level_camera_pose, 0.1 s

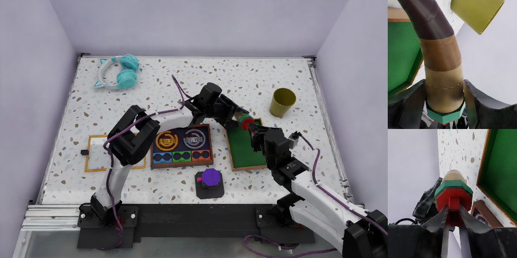R 220 825 460, -1 42 91, 7 90 -42, 14. L 194 852 515, 80 53 27, 35 -78 51, 49. Camera 964, 1 88 48, 100 -1 0
R555706365499542591507590458014 L549713379580553527535422551049

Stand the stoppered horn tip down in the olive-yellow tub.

R555706364498542591507590458000 L549713379580553527535422551007
